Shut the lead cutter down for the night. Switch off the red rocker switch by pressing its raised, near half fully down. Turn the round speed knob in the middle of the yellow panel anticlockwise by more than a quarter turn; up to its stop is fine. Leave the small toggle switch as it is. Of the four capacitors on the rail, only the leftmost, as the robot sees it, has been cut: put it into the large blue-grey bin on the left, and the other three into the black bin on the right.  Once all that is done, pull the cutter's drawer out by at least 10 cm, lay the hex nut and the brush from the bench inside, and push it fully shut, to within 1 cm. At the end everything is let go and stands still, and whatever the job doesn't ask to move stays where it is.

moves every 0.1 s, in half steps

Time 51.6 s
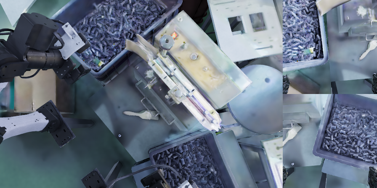C581 R522652204537588529556503417094 L451649300537588528562499422094

R511496526503496497460 L524502510496502496460
R520490550504492496460 L546502519490504490460
R539482596507488490460 L590502539483510480460
R555466627514488483479 L625492549479514467460
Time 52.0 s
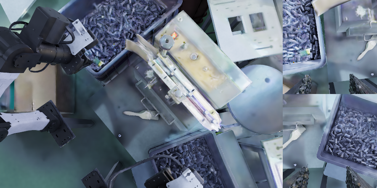C581 R525653214535588532562504422040 L458652304538590521560494421035

R565456648519492476489 L650484555477516456460
R569452653522498474500 L662482556476518449475
R569450656523504472500 L666478554476522446492
R570450657526508472500 L667476553476524443500
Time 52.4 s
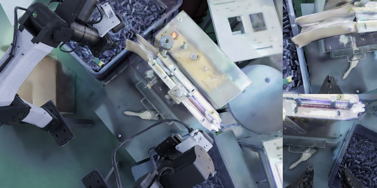C581 R532650236539583540568504427034 L477655313552585509553476419000

R569454658529512469500 L669472552479528440500
R567456660532514470500 L667472547480530436500
R559464665532516470500 L660470537486532436500
R557466670532516470500 L654468527489536436500
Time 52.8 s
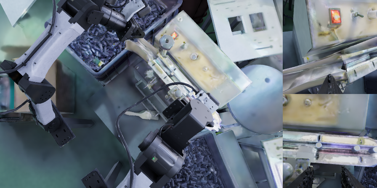C581 R540648262547574548568504427034 L502658324570571495537457418000

R546480669533518471500 L623472510493530449500
R538492666533522474500 L596478496495524460500
R527504649534524478500 L558476486496518473500
R523506636534526481500 L537470487499512479500
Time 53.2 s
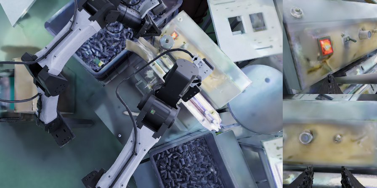C581 R543655291557563553565505424034 L517660327580558485521450416000

R523506600530524485500 L523470489500510483500
R528500576527522488500 L517474489499508487500
R527486540523518489500 L514478489497508489500
R524472522519514490500 L513480488497508489500
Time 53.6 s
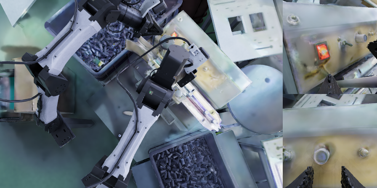C581 R544660302562558553560508421034 L518658327582555484518449416000

R515466513516510490500 L513484490497506491500
R511470512513508493500 L510490493499504496500
R510474510510506493500 L506496497
R508476509510506493500
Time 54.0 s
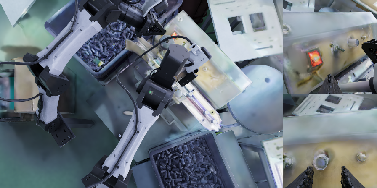C581 R545658302564556553559509420034 L520656326584552482514449415000

R505482509509504495500 L497506500
R503490506506502497500 L497508500
R500498506 L497508500
L497506500
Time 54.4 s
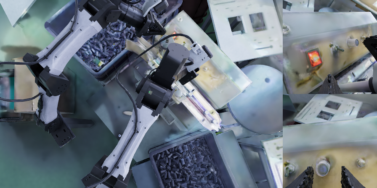C581 R546656303566552554557511419034 L520656326584552482514448415000

L497506500
L497506500
L497506500
L497506500
L497506500
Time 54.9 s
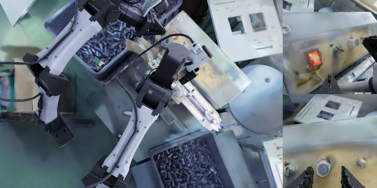C581 R546656303566552554557511419034 L520656326584552482514448415000

L497506500
L497506500
R503514511 L514518500
R507530524 L530530499
R509542527 L544542502
R509546521 L552544505
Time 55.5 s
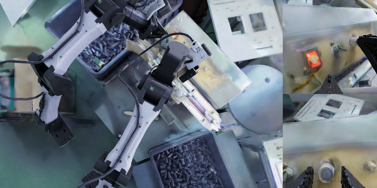C581 R547661306566552554558511419034 L523661324582553479514446417000

R505528511 L544536514506498497500
R504514504 L534524521509496495500
R503514500 L526514525510496493500
R500516497 L524520525510496493500
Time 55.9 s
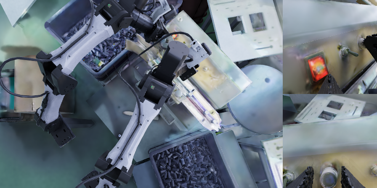C581 R548661308566551555558512419034 L527665324582553478514445417000

R500518497496500501466 L518518522507496496500
R499520496494500503466 L514514517507496496500
R497516497497500503481 L514508517509496497500
R496516498497498503481 L512508516509496497500
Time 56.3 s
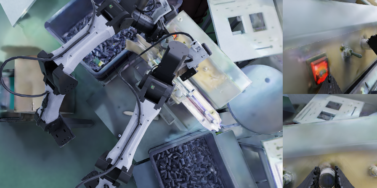C581 R548661307567550554557511419019 L528667325583552478513445417000

R496516498497498503481 L511510517509494497500
R496516498 L511508517509494497500
R496516498486486500490 L503492511507494499500
R496518498479474495490 L494474508508494500500
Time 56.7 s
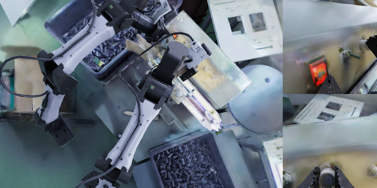C581 R548661307567550554557511419019 L528666325583551477511444418000

R494516500466450485490 L476456509510494502500
R491516503454428475490 L456436509510494502500
R487518504451408469490 L449428510508494500500
R487518504451398466490 L445422506509496497500
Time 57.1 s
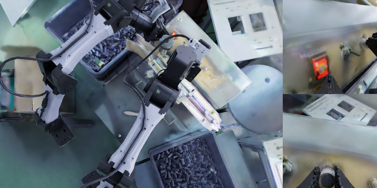C581 R548661308557553563575498434019 L526666325582553478514444418000

R484518504461390462490 L453426503510498496500
R486516503471388458490 L463426496511500495500
R486516503485392459490 L475426491514502492500
R487514501498396460490 L478430491514502492500
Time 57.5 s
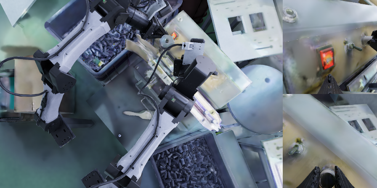C581 R547661309527554580596475484019 L523665327581554479517444419000

R490514501502414465490 L480432491513502490500
R493514501503430469490 L480432491513502490500
R496514501502452479490 L483436494511502492500
R497514500499468484490 L489452497510500493500
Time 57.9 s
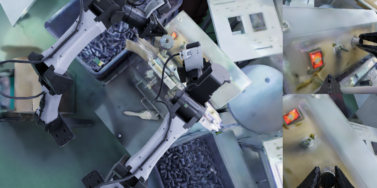C581 R546661309509550586594466510019 L521659326583553481515447417000

R499514501499480487490 L493482501
R499514501499486490490 L497510500
R501514501497488491514 L500524503496500504500
R501514501497488491514 L503528503494500506500
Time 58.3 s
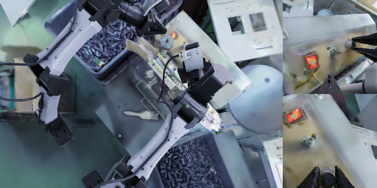C581 R546661309506549587592464514020 L520653325584551482513449415000

R500514500497492494512 L503522503
R494502494 L503520503
R497494491498514510500 L504520504
R497494491495530518500 L504520504
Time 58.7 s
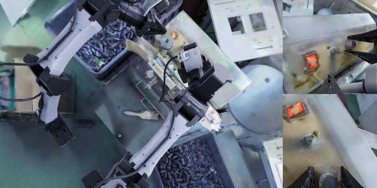C581 R547664310505549587590461517032 L520654325584552482513449415000

R499494490490556527500 L504518504
R506494486485580531500 L504516504
R507494485489600535500 L503512503
R506494480496610540500 L501504501
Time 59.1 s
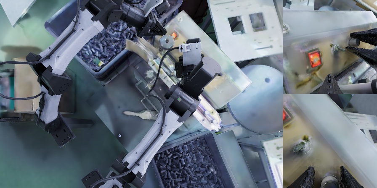C581 R547664311520554582595470496032 L520656326583553481514448416000

R510494476510614540500 L501496501
R515494472522616540500 L500496500
R509494472533610540500 L500496500
R508494476539604540500 L500494500
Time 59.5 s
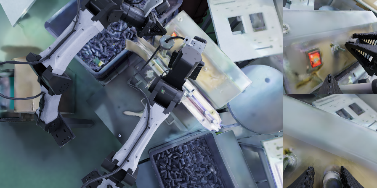C581 R548664310551555566583489445032 L520656326583553481514448416000

R503494477537586533500 L500496500
R503492480536570526500 L500496500
R503494483525548518500 L500496500
R503492486518534510500 L500496500
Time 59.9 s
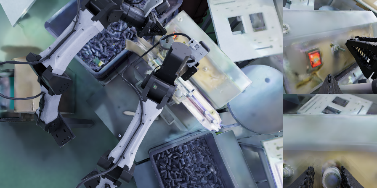C581 R548664309562553557565506424032 L520656326583553481514448416000

R502492487511522506500 L500496500
R502492487508518503500 L500496500
R500492489507516502500 L500496500
R500494489506514503500 L500496500
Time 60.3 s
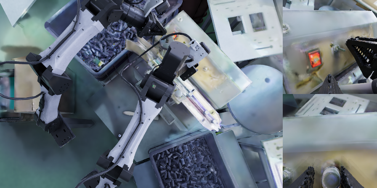C581 R548664309564552556561509421032 L520656326583553481514448416000

R500494489504512502500 L500496500
R500494489503508503500
R500494489
R500494492 L500496500
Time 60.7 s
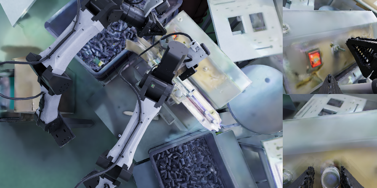C581 R548664309566552554557512419032 L520656326583553481514448416000

R500494492
R499494493
R499494493
R497494494
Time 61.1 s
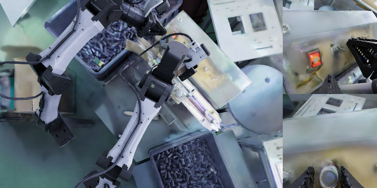C581 R548664308566552554557512419032 L520656326583553481514448416000

R497494497
R499492499
R499492501
R500492503
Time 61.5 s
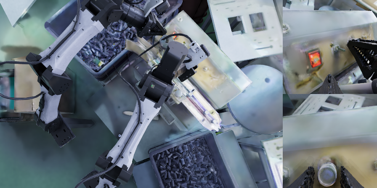C581 R547665307566553553557511418032 L520656326583553481514448416000

R500492503
R501490501
R500490503501498499467
R500490503501498499467
R498490504503498497479
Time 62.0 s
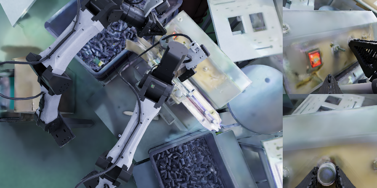C581 R547665307566553553557510418021 L520656326583553481514448416000

R498490504503498497479
R500490503503498497479
R500490503
R500492503494486494490
R498492504486472491490
R497492506474448481490
R493492510465430472490
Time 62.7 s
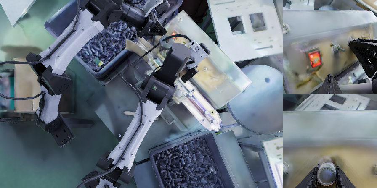C581 R548665307561555557567504426021 L520656326583553481514448416000

R491492508463414467490
R490494510463402464490
R488492511473396460490
R487492510482392459490
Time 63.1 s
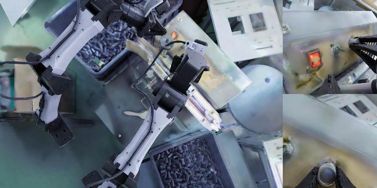C581 R548664307540558571591484462021 L520656326583553481514448416000

R486492511497394459490
R486490511506398461490
R486490511511414468490
R487490512513428473490
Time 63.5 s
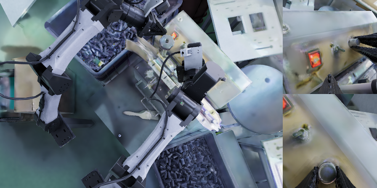C581 R548664308517555582595468502021 L520656326583553481514448416000

R487490512510448482490
R487490512510464487490
R487490512510476493490
R488490511509480495490
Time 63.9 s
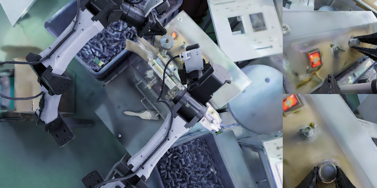C581 R548664308510554584593464512021 L520656326583553481514448416000

R487490512510482496514
R488490514510482496512
R490492513510482496510
R498494510507490499500
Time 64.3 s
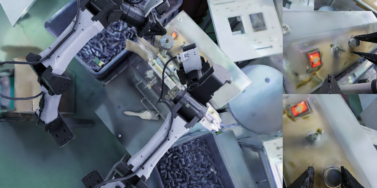C581 R545663309504551586591462518032 L520656326583553481514448416000

R504498507
R508506506
R510524504498504504500
R510528502496504504500
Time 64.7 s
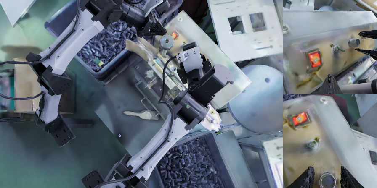C581 R545659309503548588589459519032 L520656326583553481514448416000

R510530502496504504500
R507532502494504506500
R506530500494504506500
R504522499496504504500
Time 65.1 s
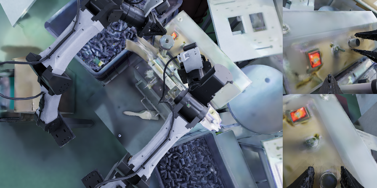C581 R546661310503549587590460519032 L520656326583553481514448416000

R501510499
hold
R503490500
R501490499
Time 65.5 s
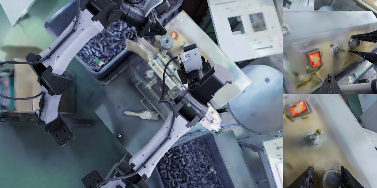C581 R546664309503550586591462519032 L520656326583553481514448416000

R501490499
R500490500
R499490499
R499490499
R497490500
R499490499
R497476497504498499505 L487508495501496504529
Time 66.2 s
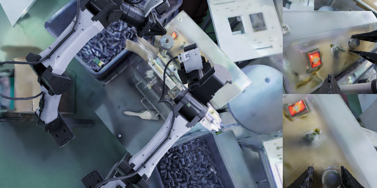C581 R546664309504550586591462518033 L520656326583553481514448416005

R497462494507498496505 L473518490501492510529
R503446483511498497494 L458528479504490516519
R508434473516498499491 L451530475508488520500
R528428440514506503495 L457528469515488519500
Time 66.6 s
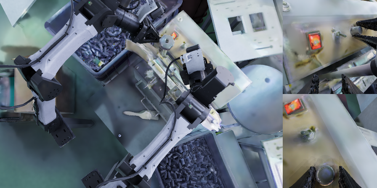C581 R548663308504549587591463517029 L514659322580558485522450416028

R543426412511514506500 L463528464522488517500
R552428372504532516500 L474528453529490516500
R553434347499546525500 L490522440534494512500
R530456335492556538500 L507514435541496508500
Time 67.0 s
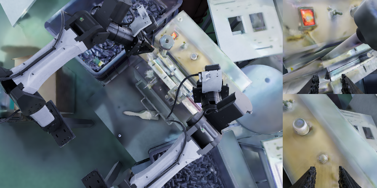C581 R558659291513551585595470503029 L509661315576565494528459413028

R513476335488564545500 L516510435544494505500
R498502333486570549500 L528508437547492500500
R492520327485576553500 L537508440547492494500
R491524343488572548500 L548508440547488488500
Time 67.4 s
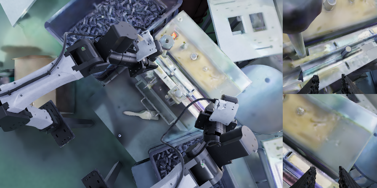C581 R562657262532560573594491466029 L513661299576564507525481405028

R493518363491566539500 L556504443547484483500
R491524409494546528500 L556510466537484484500
R491532447494532520500 L551514493527484485500
R486526474495516513500 L532510516516482488500
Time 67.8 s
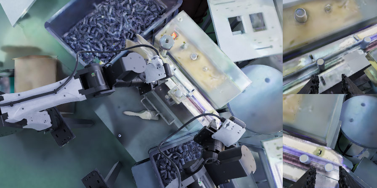C581 R563662249540567562583502445029 L521661290581556518525496403028

R488512484497510508500 L516516523510484493500
R489494491 L510526516504488499500
R487490493 L505532509500492503500
R487488493 L504534504498494504500
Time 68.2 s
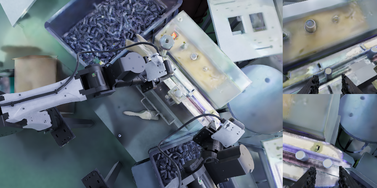C581 R563663248540568561581503442029 L522659292582552523528498404028

R486488494 L503536503498494504500
R487488495 L504534502498494504500
R487492495 L504526499
R489498497 L504514499
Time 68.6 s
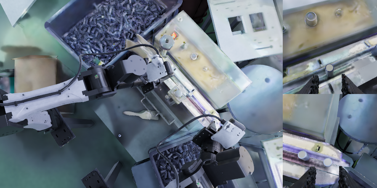C581 R563661247542567561581502442029 L522663292581553525531498405028

R493506498 L503506500
R496510498
R496510498
R497508500
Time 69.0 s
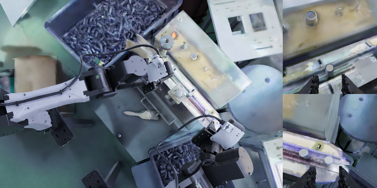C581 R562661247541568561581503442029 L522664292581554525531498405028

R500506500
hold
hold
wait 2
R511516514 L517510506
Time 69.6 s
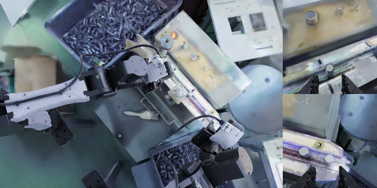C581 R561662247541568560581503442029 L522664292581554525531498405028

R521532524 L535520511
R526546530 L546526514
R535560536 L548514515
R529564533 L537492512504502490500
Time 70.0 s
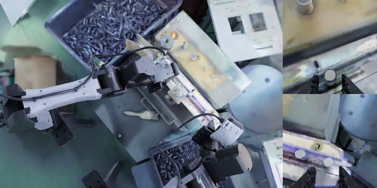C581 R563666248540569560581504441029 L528672294579557524531498405028

R525558526 L524496508503502492500
R522536520 L513492505503502494500
R522520520503500494500 L508492503
R522512520503500494500 L506492500
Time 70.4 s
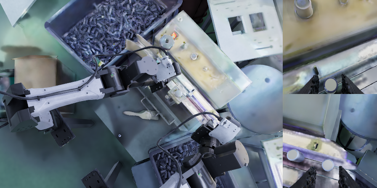C581 R563670249540570559581504441029 L529673294579555525531498405028

R519514517 L506492500
R517516517502498496495 L506492500503502497495
R518516519503498497495 L506492500503502497495
R515514516503498497495 L504492502503502497495
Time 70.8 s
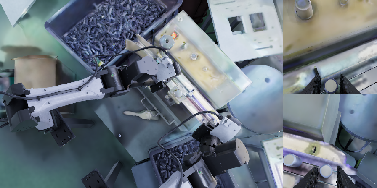C581 R565671250540569560581503441024 L530673295580555525531498405024

R510508510501500499495 L504494502501500499495
R504498504503500497495 L503494500501500499495
R500496503501500499495 L503494500501500499495
R499498501501500499495 L503492500501500499495
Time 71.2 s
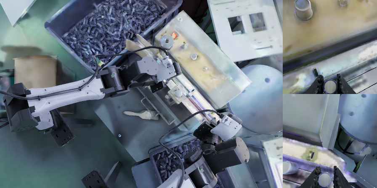C581 R566672251541568560581503442017 L530673295580555525531498405018

R496500498500500500495 L501494501501500499495
R497502497499500501495 L501494501501500499495
R497498497499500501495 L501494501501500499495
R497498497500500500495 L501494501501500499495
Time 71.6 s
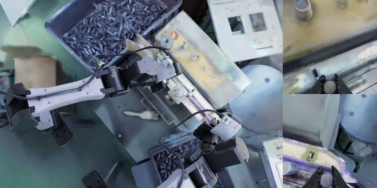C581 R566672251541568560581503442013 L530673294580555525531498405013

R497498497500500500495 L501494501501500499495
R497480497500500500509 L501478501501500499495
R497464497 L501460501501500499509
R497448497 L501444501
